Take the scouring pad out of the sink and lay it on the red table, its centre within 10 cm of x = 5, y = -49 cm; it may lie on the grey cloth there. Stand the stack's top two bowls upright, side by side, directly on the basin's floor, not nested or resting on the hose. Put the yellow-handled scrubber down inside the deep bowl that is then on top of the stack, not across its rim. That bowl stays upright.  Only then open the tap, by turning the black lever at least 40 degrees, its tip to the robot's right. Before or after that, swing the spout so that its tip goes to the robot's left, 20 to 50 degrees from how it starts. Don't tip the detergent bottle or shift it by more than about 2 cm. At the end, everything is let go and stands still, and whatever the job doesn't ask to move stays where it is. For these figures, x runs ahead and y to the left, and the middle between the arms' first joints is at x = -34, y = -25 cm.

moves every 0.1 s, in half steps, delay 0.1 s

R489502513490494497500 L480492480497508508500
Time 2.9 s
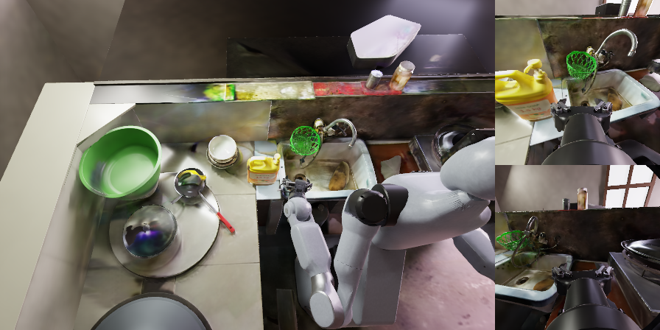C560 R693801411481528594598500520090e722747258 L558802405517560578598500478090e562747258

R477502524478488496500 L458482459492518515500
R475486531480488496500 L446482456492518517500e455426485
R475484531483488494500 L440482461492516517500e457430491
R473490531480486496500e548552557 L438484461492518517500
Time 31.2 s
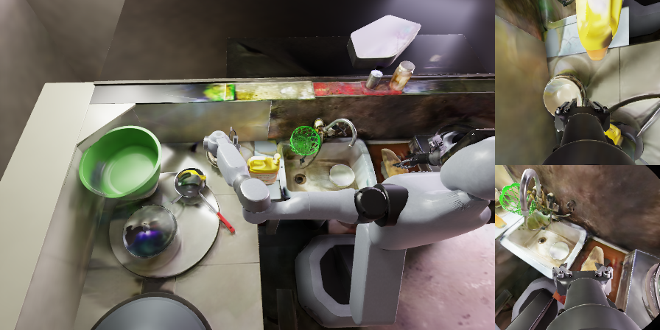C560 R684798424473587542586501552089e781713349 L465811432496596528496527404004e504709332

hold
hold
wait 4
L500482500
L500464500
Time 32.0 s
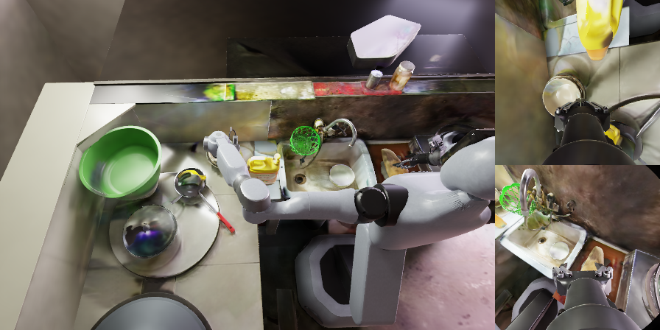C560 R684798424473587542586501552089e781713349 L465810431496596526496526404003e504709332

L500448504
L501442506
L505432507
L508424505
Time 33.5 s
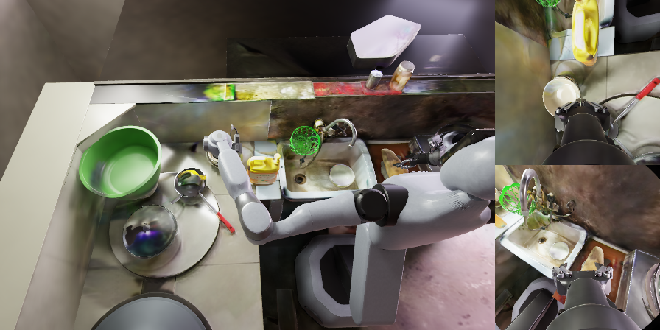C560 R684798424473587542586501552089e781713349 L469793419495596528500529404003e506715313

L522492446504496498498
L520496430504494500498
L517496454
L520494460502498498498
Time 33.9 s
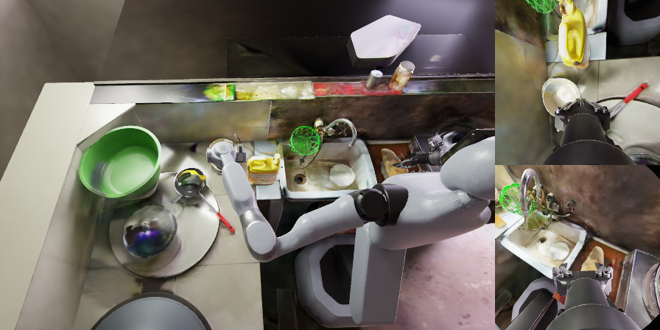C560 R684798424473587542586501552089e781713349 L472792407495595530503530405003e510720300

L522494446502496498498
L522498428502494498498
L517496454e524488448
L517496456502498500498e525482450
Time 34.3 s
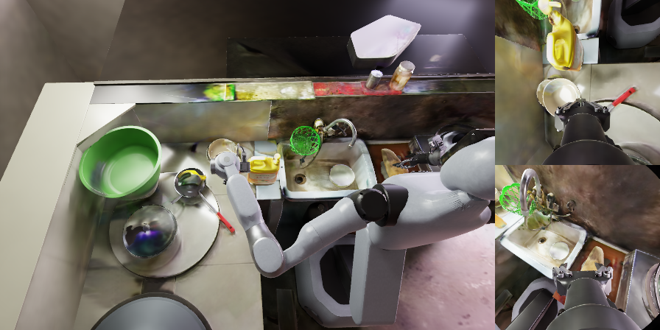C560 R684798424473587542586501552089e781713349 L476792396495595531506531405003e516722289

L522494444504496500498
L524498426504492498498
L517496454
L523500458502496500498e531484457
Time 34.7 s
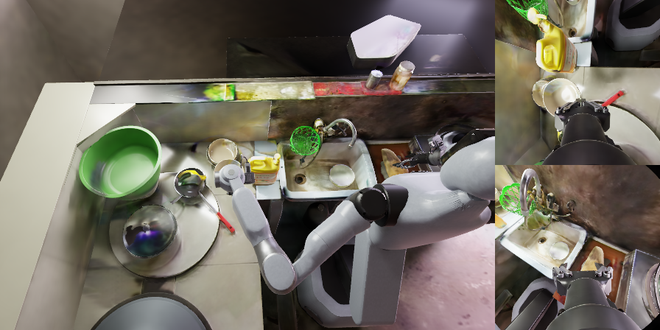C560 R684798424473587542586501552089e781713349 L479791386494594533510533406003e522721279

L534502449502496500498e542480446
L539506434502494498498
L527504459
L534508467502508496498
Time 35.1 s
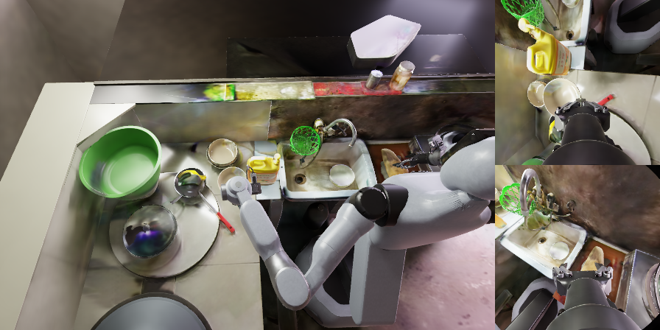C560 R684798424473587542586501552089e781713349 L485792374494594534513534407003e531719268

L546514463501518494498
L554520449499518492498
L560524462499520492498e529482475
L565528473499524490498e520480482
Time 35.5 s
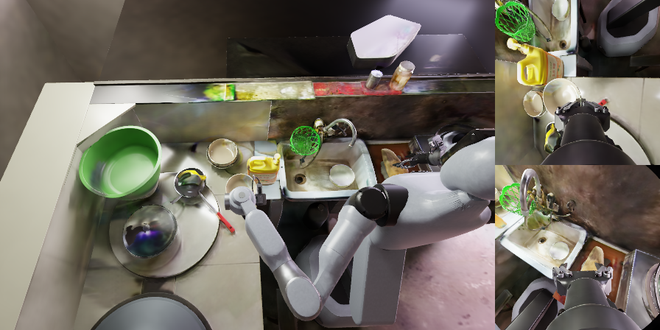C560 R684798424473587542586501552089e781713349 L494795367502594535502534406003e537719263

L569532475497526490498
L568530481497524490498
L573528492497524490498
L575526496499526490498
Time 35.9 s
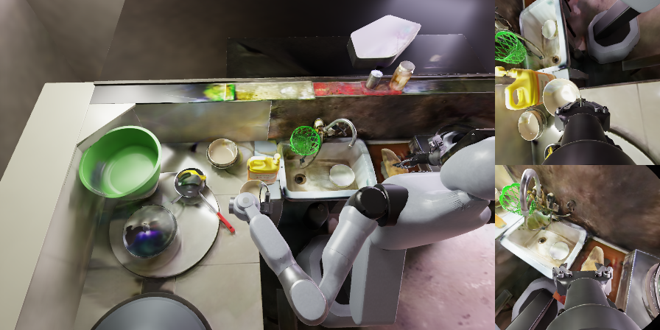C560 R684798424473587542586501552089e781713349 L506800363513594532489533406003e540717261

L549518497499516494498
L550512505500514496498e496478502
L563512511502518498498e494476501
L582514509500524496498
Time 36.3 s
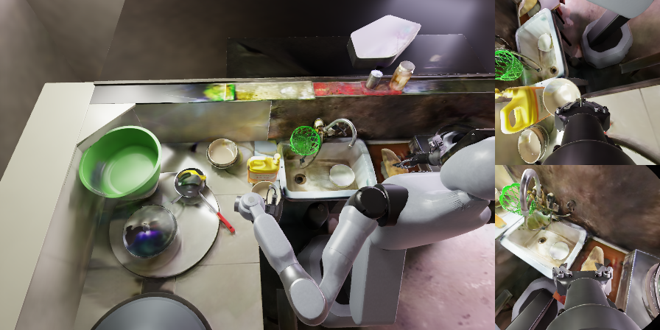C560 R684798424473587542586501552089e781713349 L519804364520593529476534409003e540715261

L558510504500516496498
L555506512502514496498
L564504519504516498498e489484507
L580504525504520498498e485478510
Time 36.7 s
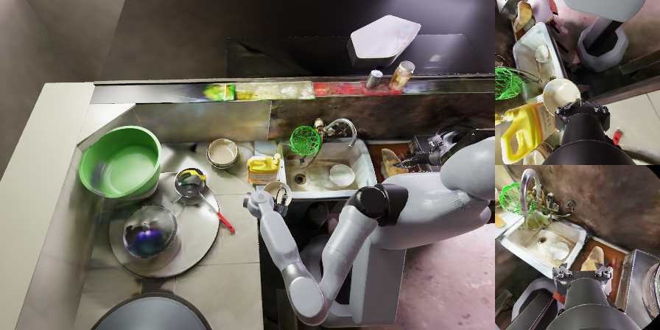C560 R684798424473587542586501552089e781713349 L530805366524593528466536413003e539714261

L557504512502514500498
L557500516502512498498
L564498523502514498498e478484518
L577496530504520498498e469482525
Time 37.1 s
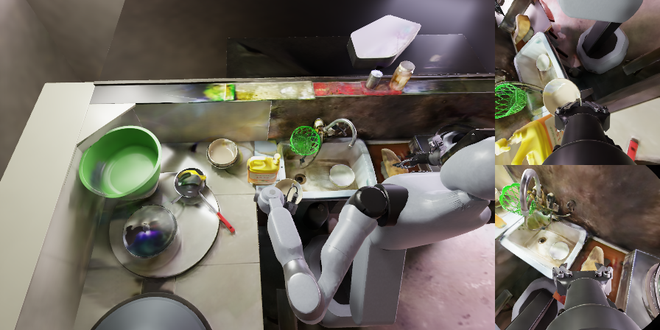C560 R684798424473587542586501552089e781713349 L541805371527592528458537417003e536712263

L555500516502514500498
L555500516502512500498
L564498523502514500498
L579496529504518498498e462494536
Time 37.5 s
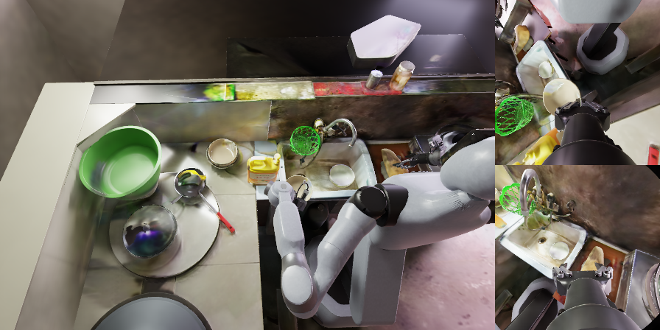C560 R684798424473587542586501552089e781713349 L552805375528592527450538422003e531710268

L554498518502514498498e471490529
L552504520502514498498
L557508530502516500498
L573506536504520498498
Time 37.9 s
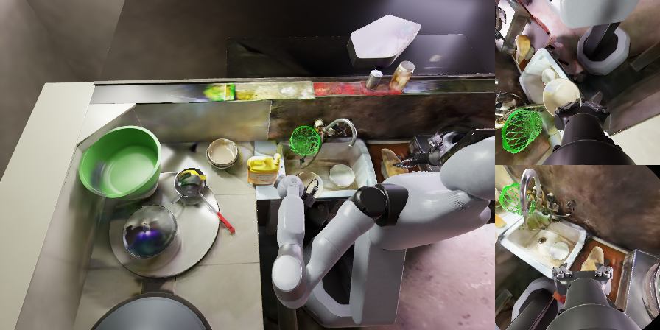C560 R684798424473587542586501552089e781713349 L563805381531592526442539429003e524711275

L552504524502514498498
L545512529502512498498
L548520541504516498498
L555522548504520498498
